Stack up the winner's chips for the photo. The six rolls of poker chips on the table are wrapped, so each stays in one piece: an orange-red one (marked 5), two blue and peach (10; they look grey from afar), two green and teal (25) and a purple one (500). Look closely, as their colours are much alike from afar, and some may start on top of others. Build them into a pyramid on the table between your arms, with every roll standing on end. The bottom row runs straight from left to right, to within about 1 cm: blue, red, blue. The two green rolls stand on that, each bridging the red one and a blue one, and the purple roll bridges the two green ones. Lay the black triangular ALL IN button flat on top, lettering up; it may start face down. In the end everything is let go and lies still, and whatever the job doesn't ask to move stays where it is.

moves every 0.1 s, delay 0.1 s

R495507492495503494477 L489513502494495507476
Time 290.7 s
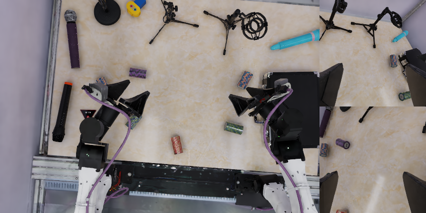C587 R575765278445528579577555534090 L488741279555509583572444458091

R490513485490506489477 L478526504488490513476
R481524469481509478483 L463544504476483525483
R476527458476510470500 L451552504469477533500
R473528448470509463500 L446557499461476537500
R474536441465508459500 L444567492454477538500
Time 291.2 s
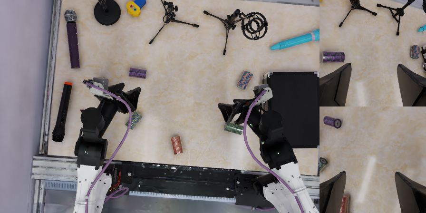C587 R563772267452552571586545525068 L480753281539537584586452481067

R471543439460506459500 L447569488448481533500
R469546437458503460500 L451565487446484528500
R468540439458501465500 L453559488446487520500
R465533441459500470500 L454553489446488513500
R461530448462499476500 L454549495450488505500
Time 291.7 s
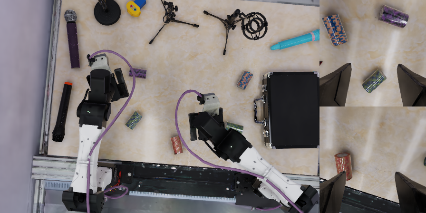C587 R541786246481593533597513520068 L465779283504589546596484521067

R457530452463498481500 L457547499453489500500
R464527459469499486500 L463543501462491496500
R472524466475499489500 L469537502470492494500
R488511474484501493500 L483519496481496494500
R498499482491502496500 L494501493490499496500
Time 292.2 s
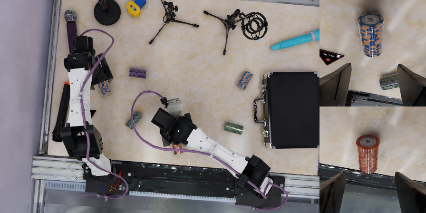C587 R522801234499600497597501522068 L448801288501600497591501542067

R504492488495502497500 L502490492496502497500
R504491492497502498500 L504487493498502498500
R504491494498502498500 L504488496499502498500
R503491495498502498500 L503488496
R502492496 L503489497
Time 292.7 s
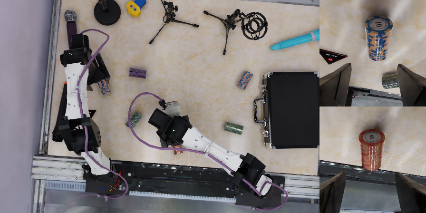C587 R522802232501600492598500522068 L446802287503600491590501543067

R502494497 L502493497
R502498497 L502495498
R501500498 L501496499
L501496501
L500497501
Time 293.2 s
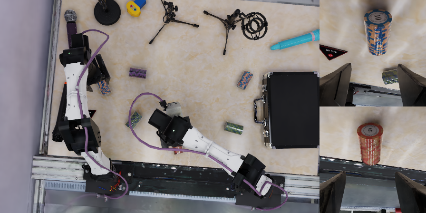C587 R523800231503599490598499520068 L447800286504599490591501542067

L500498502
hold
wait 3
R498517500501500501500
R497532500501500502500
R499546498
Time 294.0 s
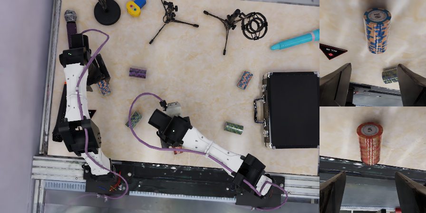C587 R523801230503599490598499520068 L447800286504599491591500542067

R498551498
R497543499
R497536499501500501500
R498526499
R499518499
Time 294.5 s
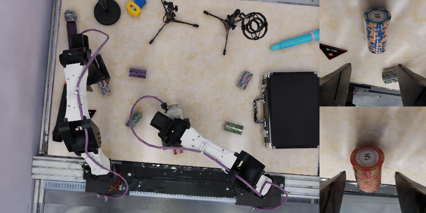C587 R524814229502600490598500520068 L447800286504599491591500542067

R501514499
R503512498
R504511497
R504511497
R504510497
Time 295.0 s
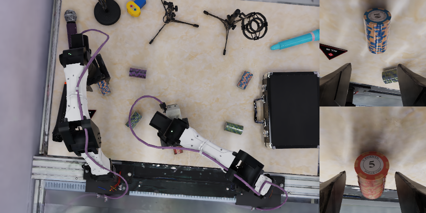C587 R523816229502600491598500520068 L447800286504599491591500542067

R502507498
R501503499
hold
hold
hold
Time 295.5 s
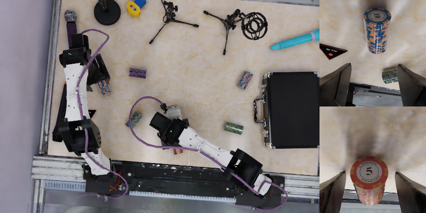C587 R523818229503599490598499520068 L447800286504599491591500542067

hold
R501499501500500500460
R501499501500500500460
R501499501500500500472
R501499501500500500490
R501499501500500500490
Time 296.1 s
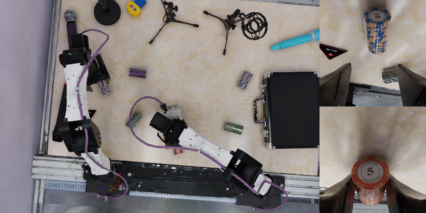C587 R523818229503599490598499520039 L447800286504599491591500542067

R501499501500500500490
R501488509503500501490 L501517504
R502476518505501501490 L502533508501499500500
R502464541522504504490 L502547509
R501451561538506508490 L503558506
R501441575555509512490 L502552503
R500434581566511515490 L502542501499498500500
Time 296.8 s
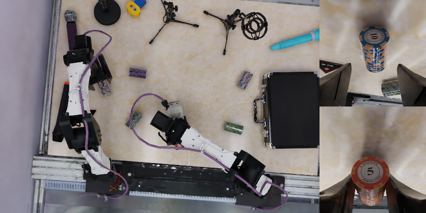C587 R525814236503600506598496519039 L447810288504600491591500541067

R499436580569513515490 L502526500
R495441578569513515490 L501516500
R494449570565512513490 L501511498
R497452566562512512490 L501510496497498500500
R499451560557512511490 L502510494497498500500
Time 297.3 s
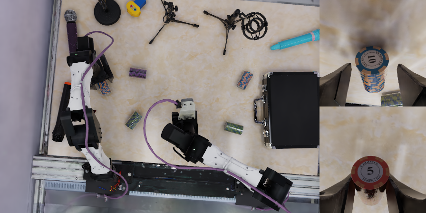C587 R530804256497574567600496509039 L447816290503600493591500541067

R499448556554511512490 L502510494497498500500
R498447549548511512490 L501509494497499499500
R498449543544510512490 L501506495
R500460537538510510490 L500503498
R505474532533510508490
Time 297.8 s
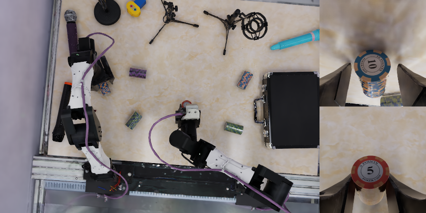C587 R532802270498535594600496504039 L448818289504599491591501542067

R507484527527509506490
R508487525523509507490
R507487523518508508490
R507490521515507508490
R505491516512506508490
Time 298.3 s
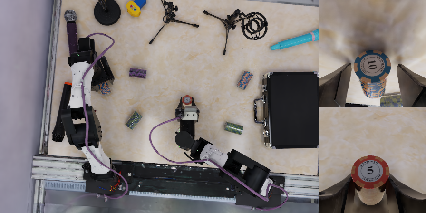C587 R533809276502516599600492499039 L448818288504599490591500542067

R504494512509505507490
R504497509506504505490
R504501507504503502490
R503500506503503501490
R503500506502503500490
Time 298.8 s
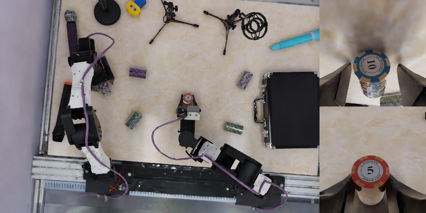C587 R534809278504509600600499496039 L448818288504599490591500542067

R503500505
R503500505
R503500505
R503500505
R503500505
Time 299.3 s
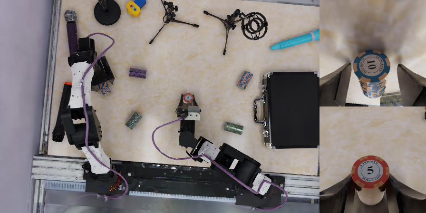C587 R534809279505508600600499495039 L448818288504599490591500542067

R502500504
R502500502
hold
hold
hold
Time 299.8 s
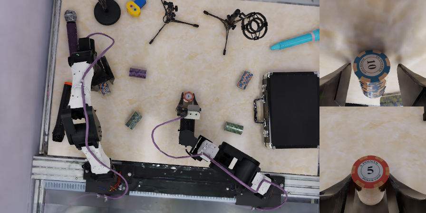C587 R534809280506507600600499494039 L448818288504599490591500542067

R501500500500500499529 L500500500500500501460
R501500500500500499529 L500500500500500501460
R500500500500500500523 L500500500500500501473
R497498499 L499500500500500501490
R496497498 L499500500500500500490
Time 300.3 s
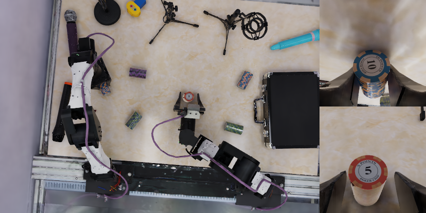C587 R536810280508508599600496493066 L448818288504599490591500542039

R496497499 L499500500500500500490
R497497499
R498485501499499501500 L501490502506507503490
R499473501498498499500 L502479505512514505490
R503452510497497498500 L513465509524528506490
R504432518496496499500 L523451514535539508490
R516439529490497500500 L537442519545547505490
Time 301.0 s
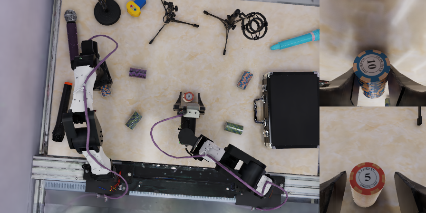C587 R536804281507510599599492493066 L450817287502600497595499530039

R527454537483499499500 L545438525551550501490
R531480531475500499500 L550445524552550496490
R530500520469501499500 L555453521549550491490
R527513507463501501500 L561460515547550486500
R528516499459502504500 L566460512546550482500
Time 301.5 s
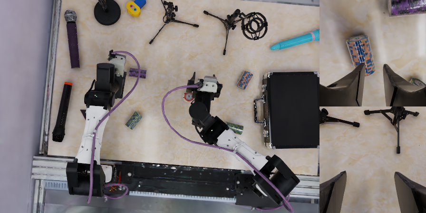C587 R548785297513527595599493488066 L467800285516589543596496472028

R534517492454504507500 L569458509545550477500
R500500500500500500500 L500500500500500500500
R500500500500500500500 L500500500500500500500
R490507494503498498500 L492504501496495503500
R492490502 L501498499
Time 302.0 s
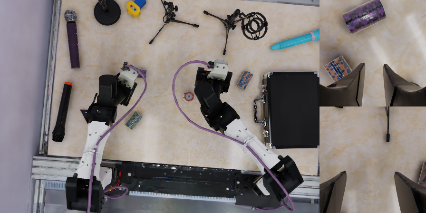C587 R554787299516548586599491487066 L477798283538578551585494447028

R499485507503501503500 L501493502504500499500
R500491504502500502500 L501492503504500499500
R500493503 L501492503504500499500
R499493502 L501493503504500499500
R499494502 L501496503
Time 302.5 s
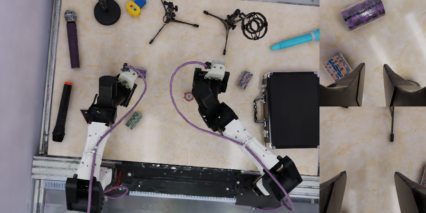C587 R553786299515548587599492487066 L477798283537577551585494447028

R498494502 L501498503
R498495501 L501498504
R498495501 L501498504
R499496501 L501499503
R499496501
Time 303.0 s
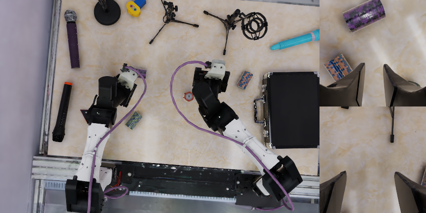C587 R553785300515548587599493487066 L477797283538576552585495447028

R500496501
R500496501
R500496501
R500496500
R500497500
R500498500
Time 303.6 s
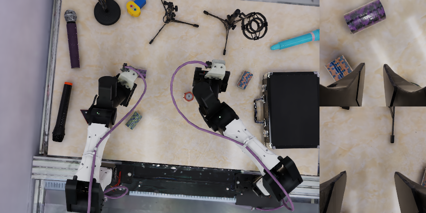C587 R553785300514547587599493488066 L477797284538576553585495447028

hold
hold
hold
hold
R507506492493502500500 L492500494490494506538
R513511484485503501500 L483500489481488512538
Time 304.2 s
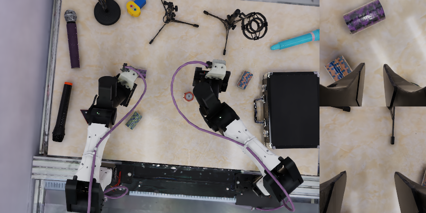C587 R553784300514547587599494488066 L477797283538576553585494447033

R527518475471507505500 L470502486467479519527
R538525468459510509500 L461504483456472524500
R548530461449514512500 L457510481449470524500
R551540453441515514500 L456514477445469522500
R549550451437515515500 L460516482453474517500
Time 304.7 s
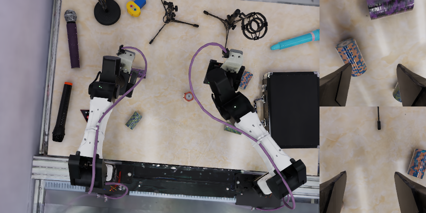C587 R565781299515570570598500479066 L470798287515595526595493470066

R546555449435515516500 L463514490463477513500
R544551456440516518500 L473505487476485510500
R542543466446517519500 L483496485485492507500
R535537475457515517500 L490490482491497506500
R528535482465513514500 L492488486494498505500
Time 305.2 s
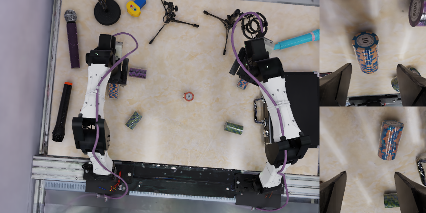C587 R586794297505598518590503457066 L462806288505600494600495493066

R512527477474507509500 L493490489495499505500
R500517476480502506500 L492490491496499505500
R491510475485499504500 L493492492497500504500
R491507479488499503500 L495495493497500503500
R493509481489499502500 L497497495
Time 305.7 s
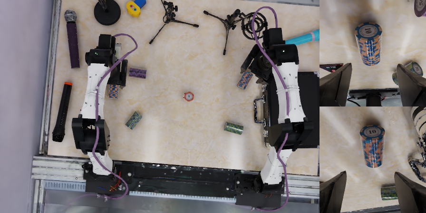C587 R594799297497600502585504447066 L460804286502600491600498494066

R494510482489499501500 L499497498
R495510484490499500500
R496509487492499500500
R498505492495500500500
R500500496
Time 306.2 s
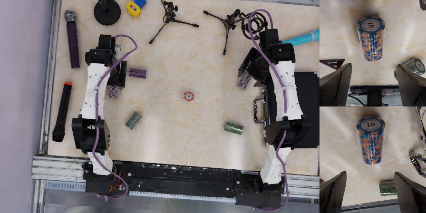C587 R592801293495600493586501448066 L460803285500599489600499494066

R501499499
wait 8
L500514501501499500500
L500528502
L500539502
L500545500
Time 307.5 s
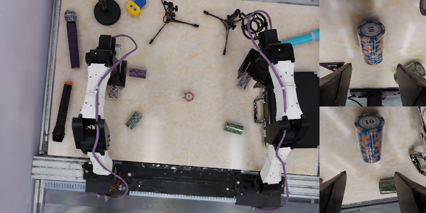C587 R592801292495600492586500449066 L460805286500600490600499494066

L500542499
L499539497498499500500
L499530496
L500521497
L500516496
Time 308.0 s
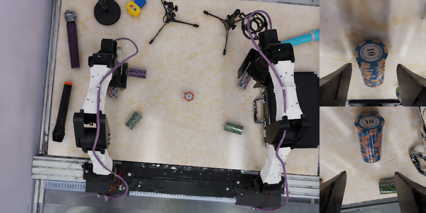C587 R592801292495600492586500449066 L460814286500600491600499495066

L499515495
L499515494497499500500
L499515493496499500500
L499513493497499500500
L499509496
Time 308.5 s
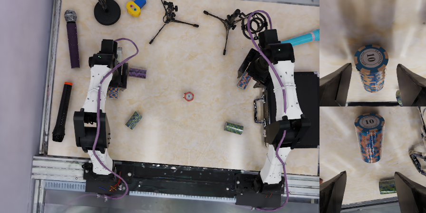C587 R592801292495600492586500448066 L460817285500600491600499495066

L499503498
hold
hold
hold
hold
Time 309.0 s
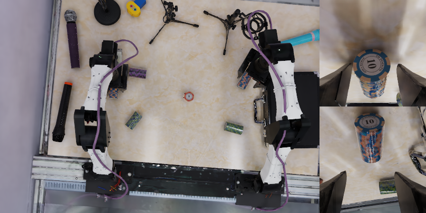C587 R592801292495600492586500448066 L459818285500599490600499496066

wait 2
L500499500500500500461
L500499500500500500461
L501499500500500500473
L500499500500500500490
L500499500500500500490
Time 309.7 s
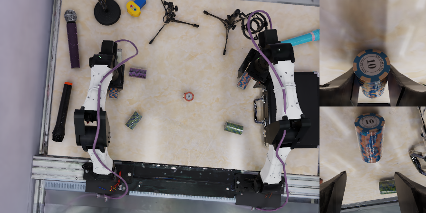C587 R592801292495600492586500448066 L459818285500599490600499496039

L500499500500501500490
L503488503507507499490
L505478507514514498490
L518463510528525494490
L529448515540535490490
L549438519550543483490
L562434525554548478490
L568441524553548473490
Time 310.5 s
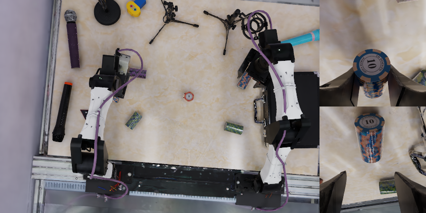C587 R592801292495600492586500448066 L466807282510598519595496468039

L571448520550548471490
L573451515547547467490
L576448513547547464490
L576444512546547460490
L575441510546546457490
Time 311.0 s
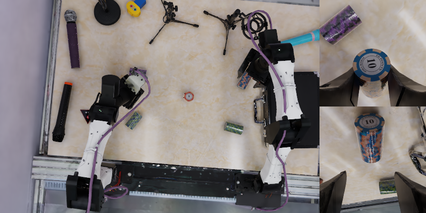C587 R592801292495600492586500448066 L486797280556571543567492426039

L569447507540543457490
L564454503536541459490
L556466503529535465490
L548472501525529470490
L550483496522524476490
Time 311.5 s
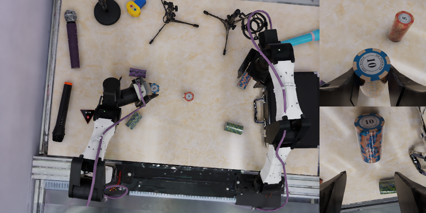C587 R592802292495600492586500448066 L505794282591528530533492406039

L553493490520522480490
L548512486513518486490
L538525484508514491490
L521510491509509493490
L512492497511506494490
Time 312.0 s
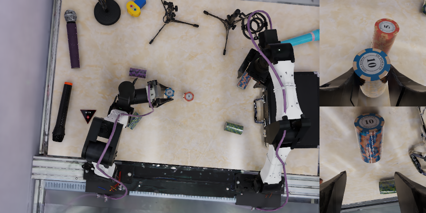C587 R592802292495600492586500448066 L520807278598514513515488402039

L508479501514504494490
L507479500512504495490
L507481499511504496490
L506483499510504496490
L506484499509504497490
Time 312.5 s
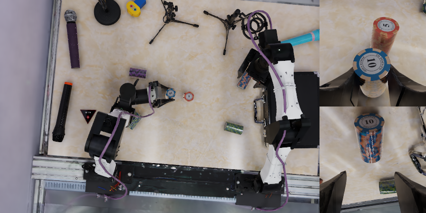C587 R592802292495600492586500448066 L521807278599511513514492401039

L505486499508503497490
L503490500506502498490
L502492502504501499490
L501494502
L500496503
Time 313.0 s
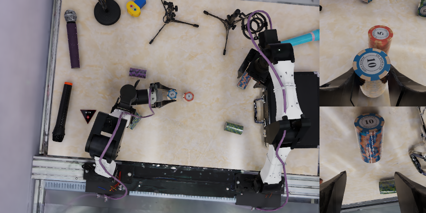C587 R592802292495600492586500448066 L522804277599508510510497401039

L500497503
L500500502
L500502502
L500502502
L500502502
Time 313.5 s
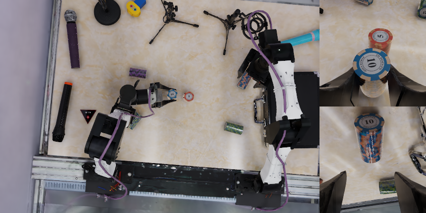C587 R592802292495600492586500448066 L522803277599507510510498400039

L500501502
L500500502
L500500502
hold
hold
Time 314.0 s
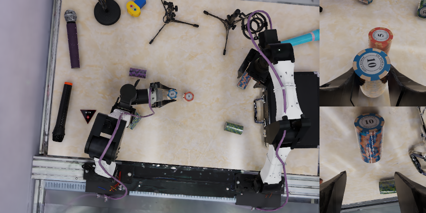C587 R592802292495600492586500448066 L522803277599508509510497401039

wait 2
R502514504 L506506500
R503528509501499500500 L513511499501499499490
R504539511 L515515498
R504544514 L514520498
R505541513 L508519499
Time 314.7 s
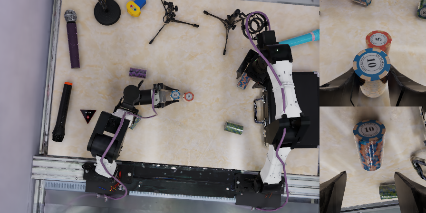C587 R592806292496600492586500448066 L526805276599508508508500400039

R506539511499498500500 L504515501
R505532507498498500500 L502509502
R504527504497498500500 L501507502
R503520502497498500500 L501506501
R503518501497498500500 L501506501
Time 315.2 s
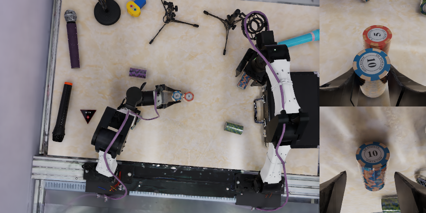C587 R593813295495600494585501448066 L527808276599507509509500400039

R503518500497498500500 L501507500
R503518500497498500500 L501507500
R503516500497498500500 L500506499
R502511499497499500500 L500503500
R501508497497499500500 L500502500
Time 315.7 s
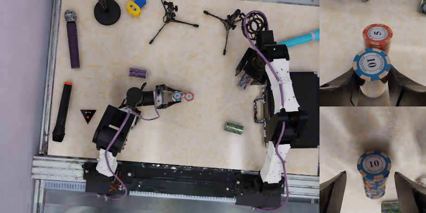C587 R593815297495600495586501449066 L528809276599507510510500400039

R500504497 L500502499
R499500497 L500502499
R499499498 L500502499
R499499498 L499502499
R499499498 L499502499
R499499498 L499502499
R499499498 L499502499
R499499498 L499502499
R499499498 L499502499
R499499498 L499502499
L499502499
L499502499
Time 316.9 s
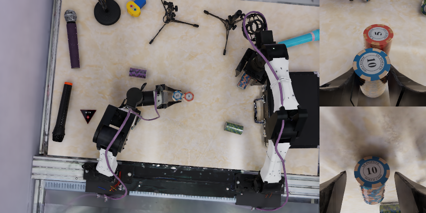C587 R594817296495600493586500449066 L528809276599507510510500401039

L499502499
L499502499
hold
hold
R500500500500500500461 L499502499499500501529
R500500500500500500461 L499502499499500501529
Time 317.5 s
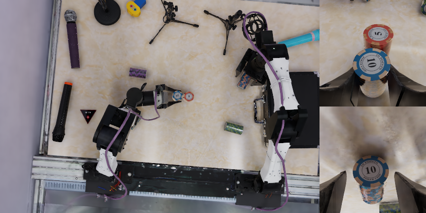C587 R594817296495600492586500449061 L528809276599507510510499401040

R500500500500500500473 L499502499499500501524
R500500500500500500490
R500500501500500500490
R500500500500500500490
hold
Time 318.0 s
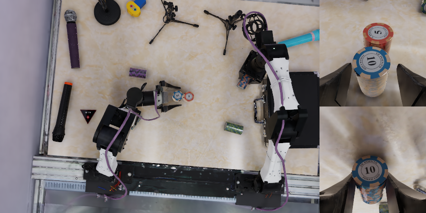C587 R594817296496600492586500449039 L528810276599507510510499401066

R493490500503498499490 L487499498498499503500
R486481500505497498490 L473498496497498505500
R477472502516485494490 L466498493495495512500
R467464504527473491490 L464497494495493517500
R460456508538462491490 L466504488491491525500
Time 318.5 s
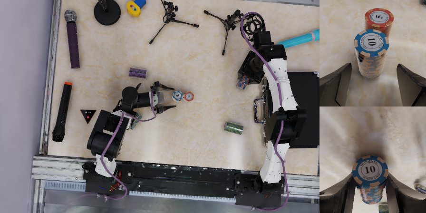C587 R592817294499600494589498454039 L520810275598515514515496401066

R460449522548456493490 L464516484486488532500
R464445530554455499490 L458523479480484539500
R466445533556455503490 L453523476478482543500
R466445529556456508490 L450510476478480546500
R460445526556455511490 L448499474478479548500
